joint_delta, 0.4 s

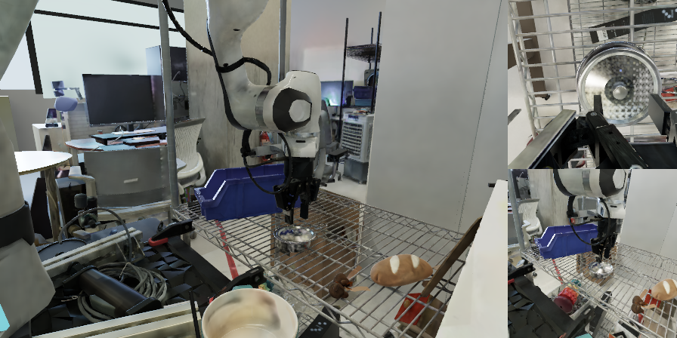R joints -9 34 10 -119 -12 152 98, 582 14 42, -1 0 -100, 100 3 -1, 49. Camera 73 -496 352, 57 78 -25, 80 -59 0

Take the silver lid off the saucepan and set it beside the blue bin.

R511549487519493535505501
